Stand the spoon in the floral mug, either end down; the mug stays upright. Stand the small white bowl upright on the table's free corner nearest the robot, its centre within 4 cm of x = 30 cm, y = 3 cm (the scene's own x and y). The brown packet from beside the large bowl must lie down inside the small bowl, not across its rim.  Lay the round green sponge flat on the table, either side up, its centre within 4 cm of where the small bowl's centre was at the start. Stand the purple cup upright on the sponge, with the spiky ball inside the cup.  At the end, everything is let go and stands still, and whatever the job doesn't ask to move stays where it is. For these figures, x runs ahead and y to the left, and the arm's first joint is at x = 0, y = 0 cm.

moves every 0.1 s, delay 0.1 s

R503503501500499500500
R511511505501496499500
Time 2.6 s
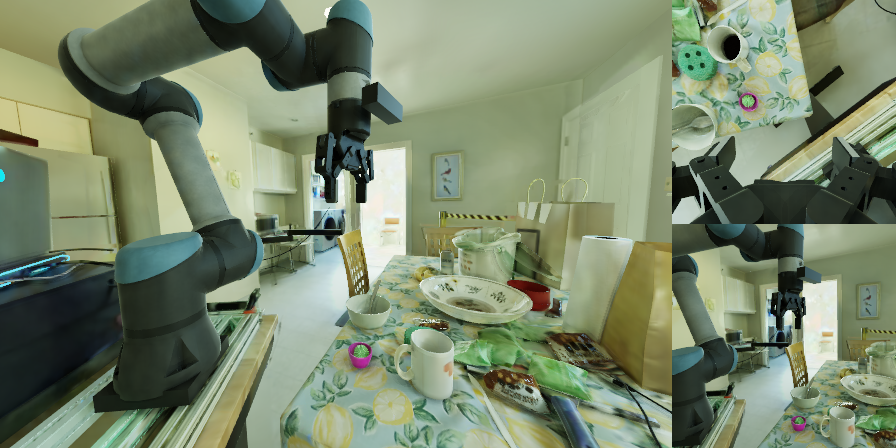C505 R503504343496600501438499421085

R523524511503493499500
R536541520505488498500
R547559530508483497500
R554576542510478496500
R555590553511474496500
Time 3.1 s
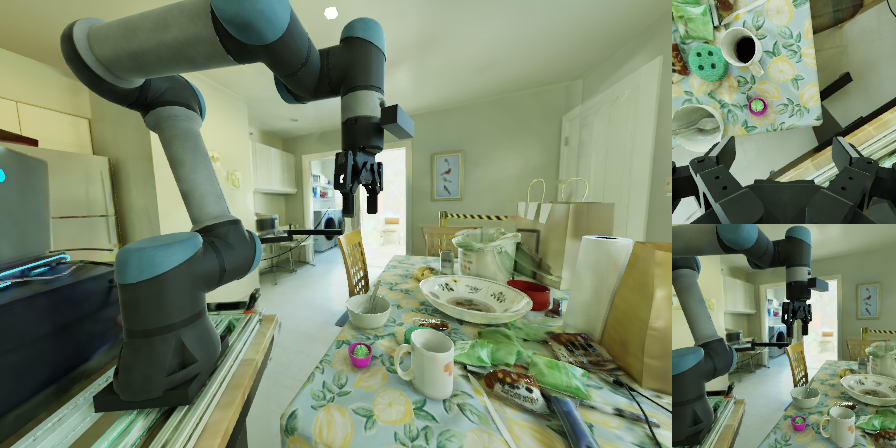C505 R515517349499600506449505414085

R550601564512472495500
R536581553510477497500
R527585560510477496500
R518588565511476496500
R510594572511474496500
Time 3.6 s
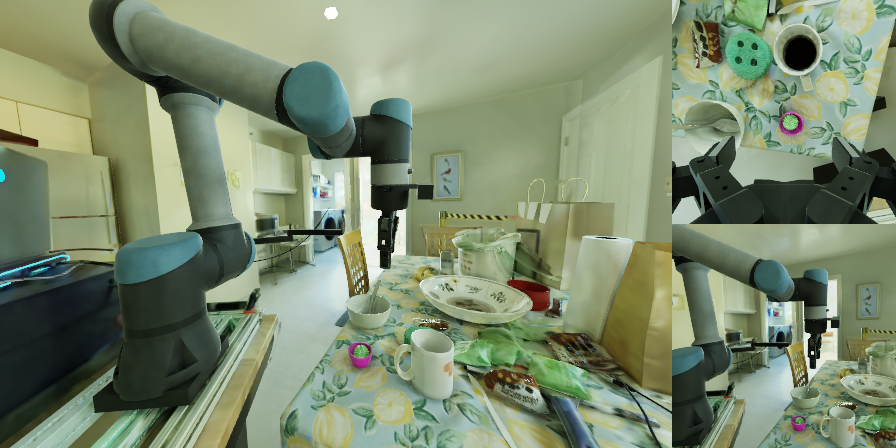C505 R527540364501599516471516406085

R501596576512473496500
R491591575511474496500
R484581568511476496500
R481566557509480497500
R482549542507485498500
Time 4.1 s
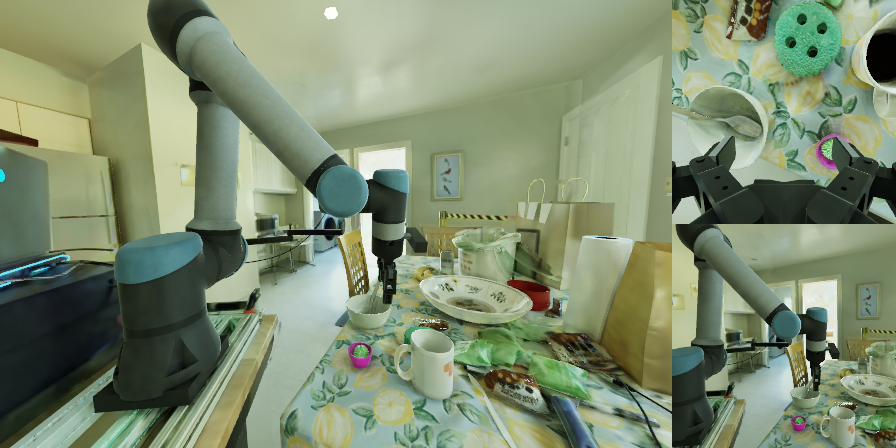C505 R527566385500596527497527404085

R486532528504490499500
R490519516503494500500
R493510509501497500500
R495506505
R496504503
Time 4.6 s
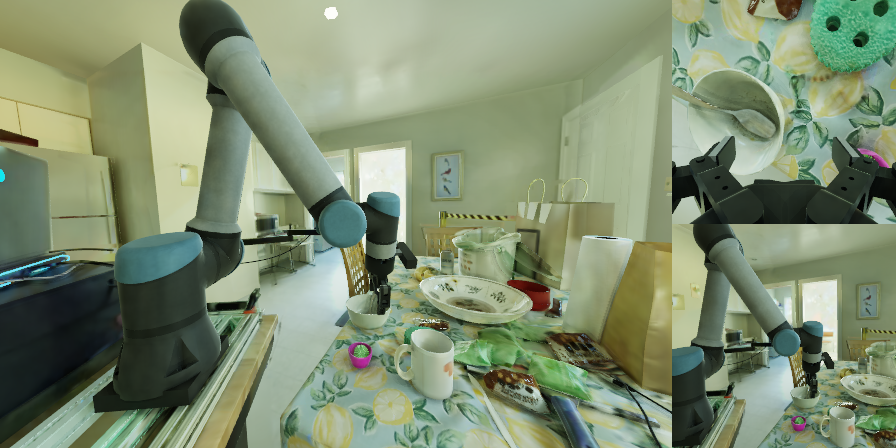C505 R525573392499595531505531405085

R496503502
R497502501
R498501501
hold
hold
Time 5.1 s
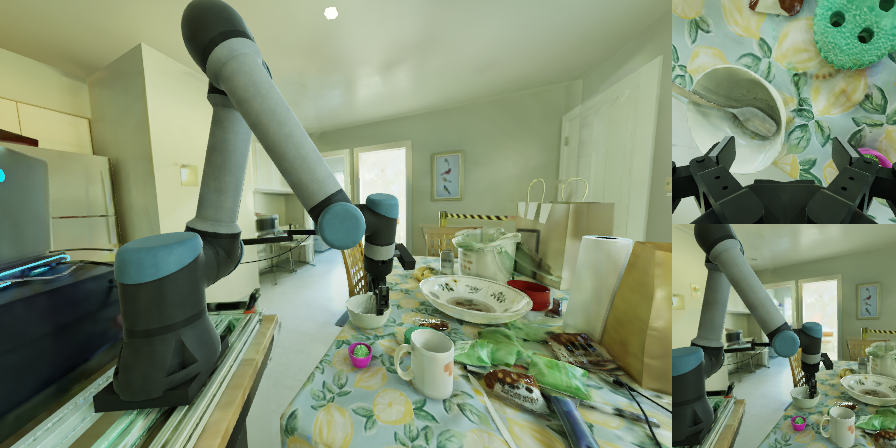C505 R524574392498595531506531405085

hold
hold
R500505501500500500460
R499511503500500500460
R499516505500500500460
R499520507
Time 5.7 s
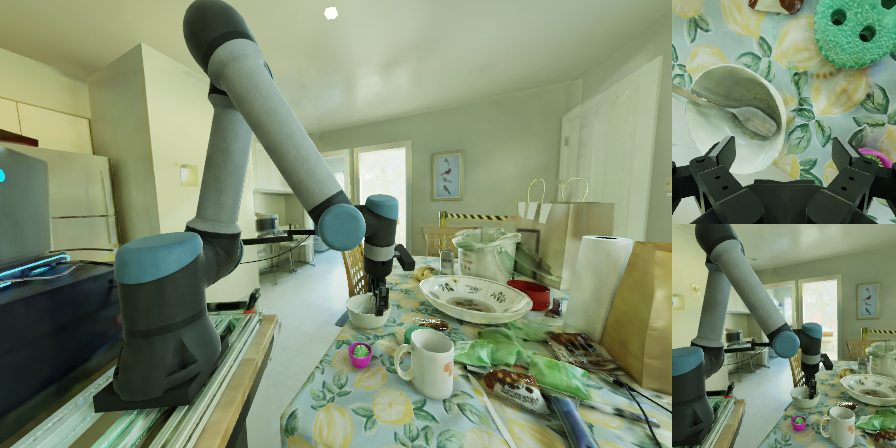C505 R523576393498595531506531405072

R499522507500500500460
R499523508500500500474
R500523508500500500487
R500524508500500500487
R500523508
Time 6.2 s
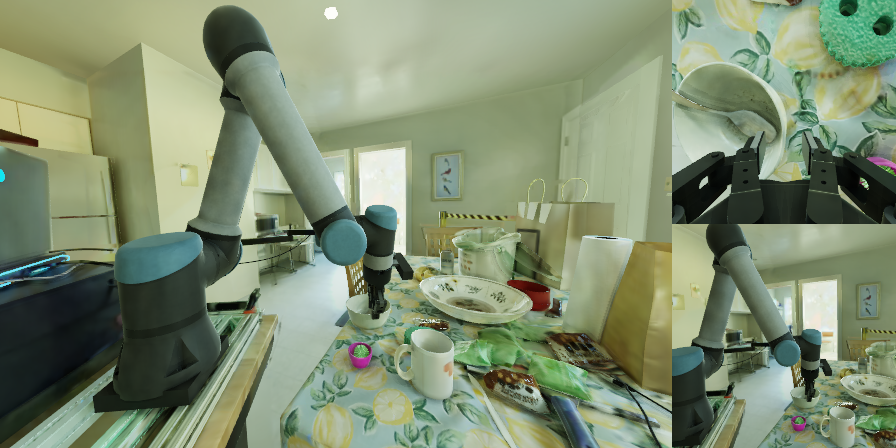C505 R523582395498595531505531405032

R500522507
R500520506
R500514504500500500468
R500509503500500500468
R500505502500500500468
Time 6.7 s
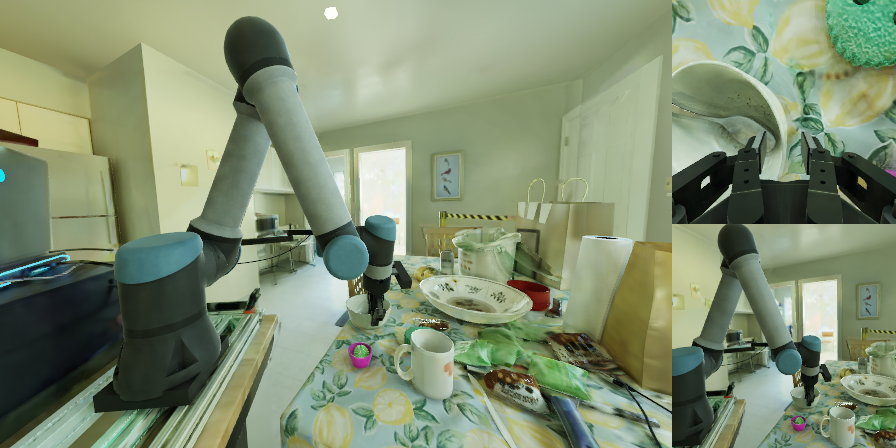C505 R523588397498595531505531405032

R501502501
R501501501500500499481
R501500500500500499494
R501500500500500499494
R501500500500500500494
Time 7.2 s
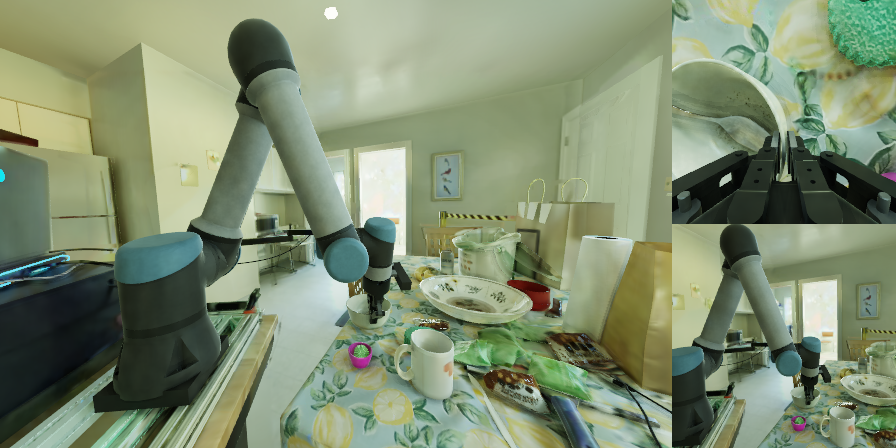C505 R523589397498595531505531405006

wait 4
R500494500
R500488500
R500482500
R501478500
R502475500
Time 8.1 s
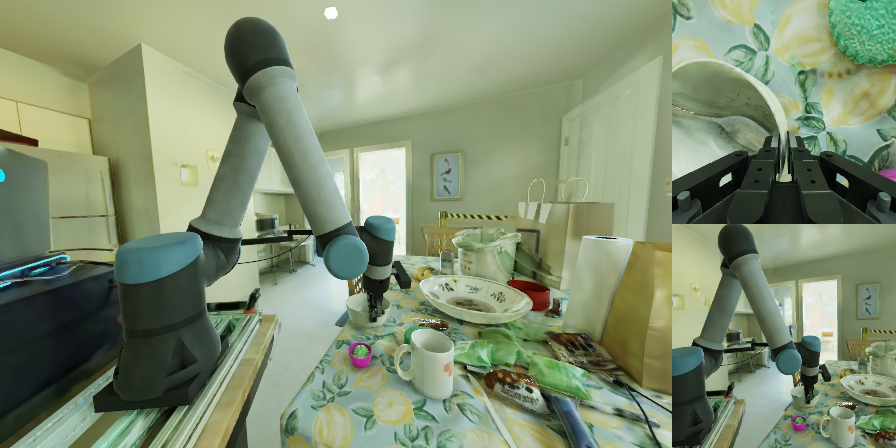C505 R523586397497595531505531405006

R502473500
R502472500
R502478500
R502484500
R503489500
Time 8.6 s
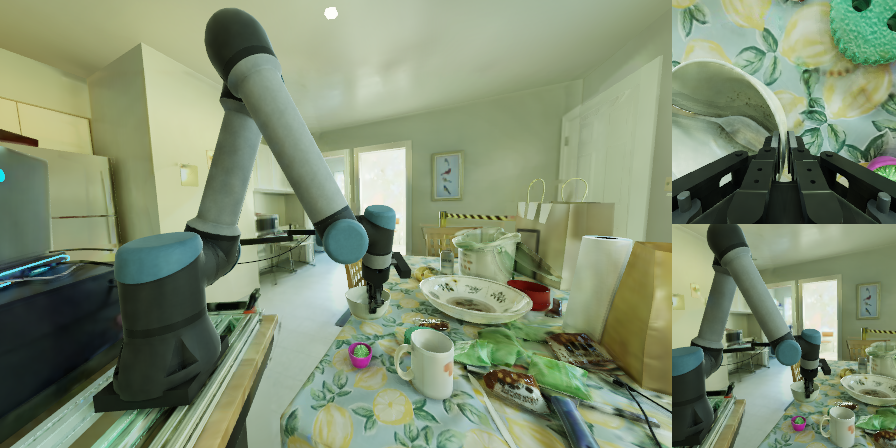C505 R522580397497595531505531405006

R503493500
R503495500
R502496500
R502497500
hold
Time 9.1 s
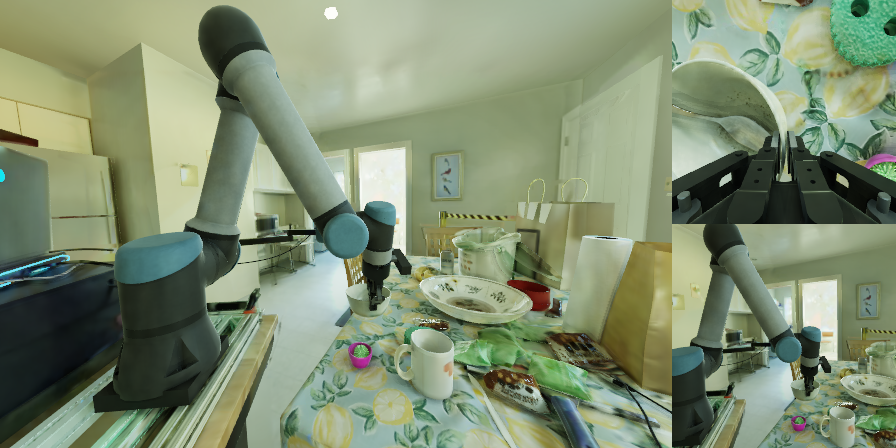C505 R523578397498595531505531405006

hold
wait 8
R500501494
R500499479500502500494
R499496457500504500494
R496493431499506500494
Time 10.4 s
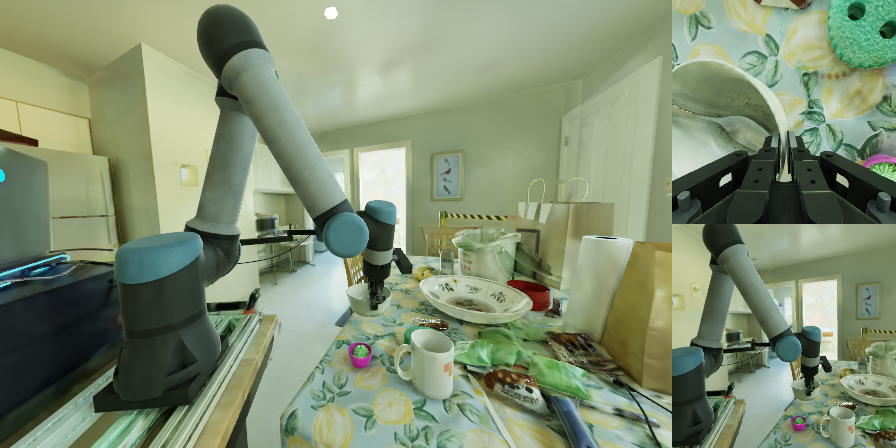C505 R523578393498595531504531405006

R490490408499508500494
R481489390498510500494
R469489379499511500494
R456490377499512500494
R461493407499510500494
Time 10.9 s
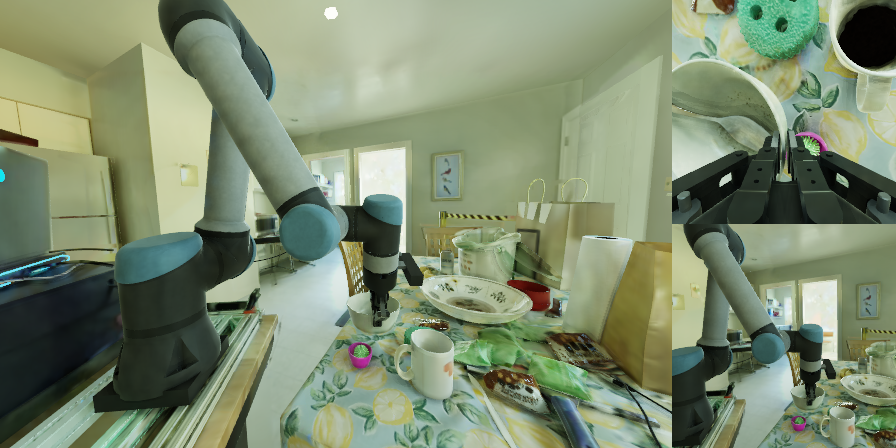C505 R519575364501596529496529405006

R453495414500510500494
R447497423500510500494
R441499427501511500494
R438501435501511500494
R441503447502510500494
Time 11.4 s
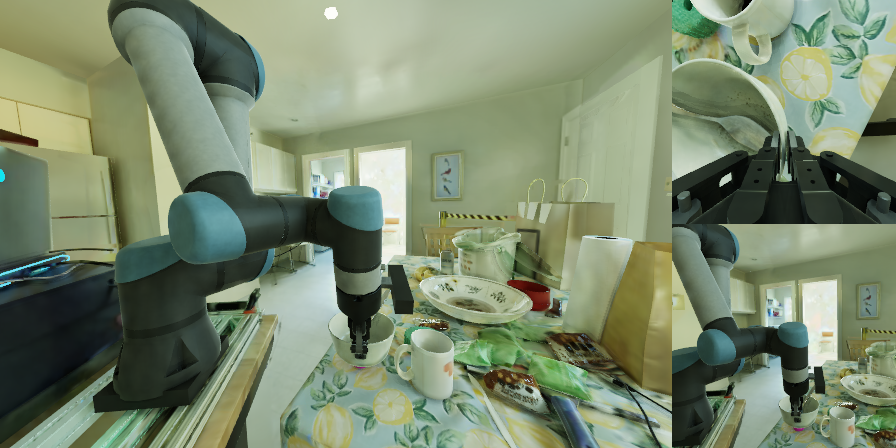C505 R504574338505596529486529406006

R449504461502509500494
R461504474502506500494
R474503485501504500494
R484502492
R491501497
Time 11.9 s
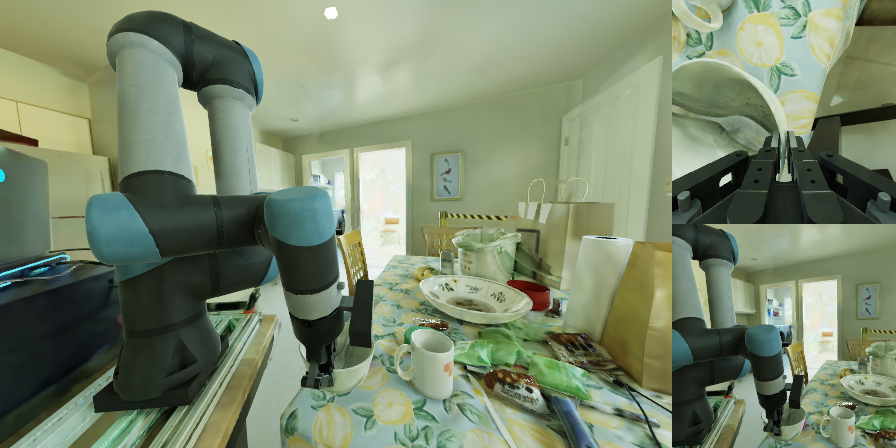C505 R492575328507595530479531407006

R495501499
R497501500
R498500500
hold
hold
